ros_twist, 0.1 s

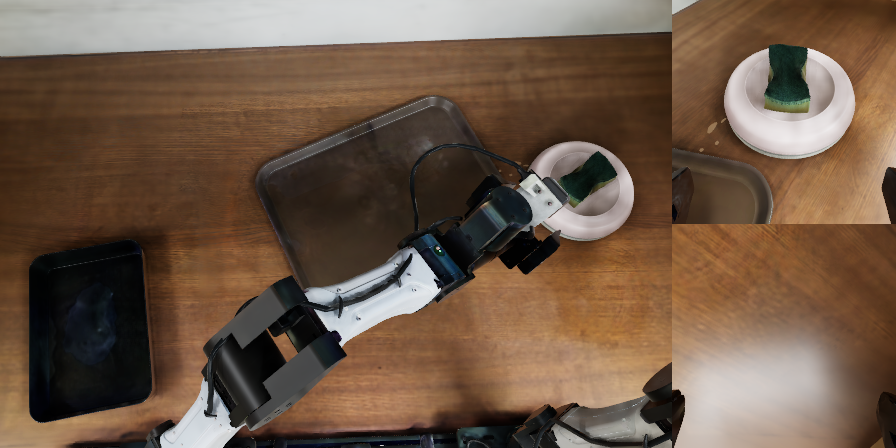R 204 -529 156, 10 -10 -99, 58 -80 14, 93. L 331 -273 149, 48 -73 -49, -83 -56 1, 92. Camera 35 22 916, 35 -1 -94, -4 -100 -1

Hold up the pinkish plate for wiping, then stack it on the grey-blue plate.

right_twist: {linear: {x: 0.000, y: 0.000, z: 0.000}, angular: {x: 0.00, y: 0.00, z: 0.00}}
right_gripper: {position: 0.094}
left_twist: {linear: {x: -0.034, y: 0.045, z: 0.034}, angular: {x: -0.05, y: 0.02, z: 0.04}}
left_gripper: {position: 0.092}
